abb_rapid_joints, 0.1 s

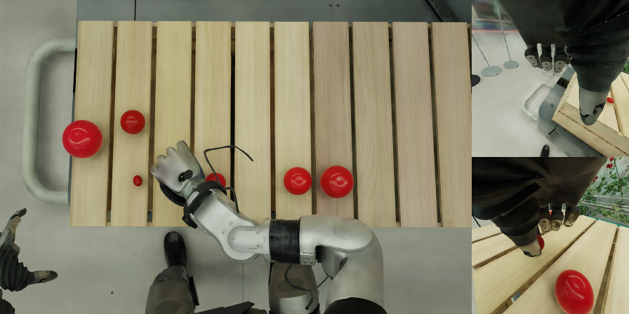R joints -44 -19 74 -6 -47 40 19, 255 31 311, -2 1 -100, -79 -61 1, 25, tips -7 -84 134, -9 -124 138, 3 -89 86, 15 -87 85, 32 -94 83. L joints 63 71 37 -48 2 33 -7, 170 253 375, 3 -42 -90, 93 34 -13, 93, tips -9 50 135, -13 165 126, 9 88 86, 22 90 84, 38 96 78. Camera 183 -59 1105, 12 -2 -99, -14 -99 1
T_ROB_R: MoveAbsJ [-43.7,-18.8,73.7,-5.5,-47.1,39.8,18.6], vmax, fine, tool0;
T_ROB_R: g_MoveTo 24.7;
T_ROB_R: Set_thumb [-7.1,-83.8,134.2];
T_ROB_R: Set_index [-8.8,-124.2,138.2];
T_ROB_R: Set_middle [2.9,-88.7,86.1];
T_ROB_R: Set_ring [15.3,-87.1,85.0];
T_ROB_R: Set_little [32.5,-93.6,82.9];
T_ROB_L: MoveAbsJ [62.7,70.7,37.1,-48.3,2.3,32.7,-6.7], vmax, fine, tool0;
T_ROB_L: g_MoveTo 93.0;
T_ROB_L: Set_thumb [-9.3,50.4,135.2];
T_ROB_L: Set_index [-13.0,164.8,126.0];
T_ROB_L: Set_middle [8.6,87.8,86.3];
T_ROB_L: Set_ring [22.2,89.8,84.4];
T_ROB_L: Set_little [37.6,95.7,77.9];

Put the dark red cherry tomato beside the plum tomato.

T_ROB_R: MoveAbsJ [-42.7,-18.3,74.3,-3.7,-47.1,38.9,16.5], vmax, fine, tool0;
T_ROB_R: g_MoveTo 16.6;
T_ROB_R: Set_thumb [-7.3,-83.5,134.3];
T_ROB_L: Set_ring [22.2,89.8,84.5];
